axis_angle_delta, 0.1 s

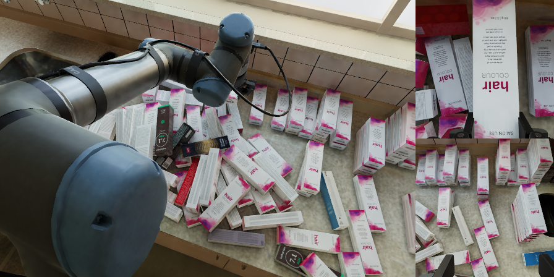R 376 -370 424, 47 -1 -88, 0 -100 1, 88. L 697 116 125, 26 2 -97, 11 -99 1, 45. Camera 153 11 791, 47 16 -87, 33 -94 1

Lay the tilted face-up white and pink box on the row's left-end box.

left position: 1.5 -6.5 -2.6; rotation: 0.26 0.01 -0.97 1.8; gripper: 0.5
